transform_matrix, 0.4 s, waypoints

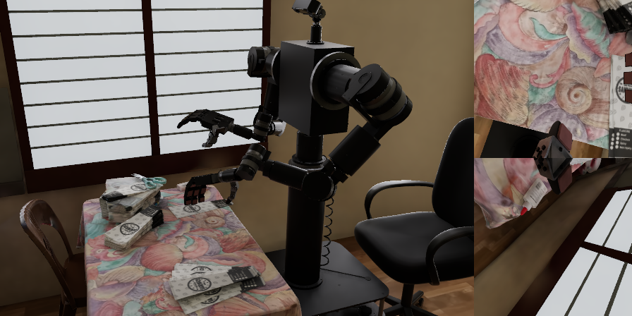R 353 -473 239, 93 1 -38, 1 -100 0, 117, tips -37 84 167, 68 210 227, 65 238 202, 65 258 170. L 404 -29 98, -60 -52 -60, -79 32 52, 117, tips -32 -92 163, 53 -217 211, 48 -243 186, 46 -261 153. Camera 947 1677 957, -32 -88 -34, -94 34 0
right matrix: 0.377 0.006 0.926 0.353 -0.002 -1.000 0.007 -0.473 0.926 -0.004 -0.377 0.239; gripper: 0.117; thumb: -0.037 0.084 0.167; index: 0.068 0.210 0.227; middle: 0.065 0.238 0.202; ring: 0.065 0.258 0.170
left matrix: 0.075 -0.793 -0.604 0.404 -0.789 0.323 -0.522 -0.029 0.610 0.516 -0.602 0.098; gripper: 0.117; thumb: -0.032 -0.092 0.163; index: 0.053 -0.217 0.211; middle: 0.048 -0.243 0.186; ring: 0.046 -0.261 0.153

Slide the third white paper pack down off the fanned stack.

right thumb: -0.037 0.085 0.167; ring: 0.065 0.257 0.170
left matrix: 0.453 -0.817 -0.357 0.454 -0.544 0.064 -0.836 0.124 0.706 0.574 -0.416 0.095
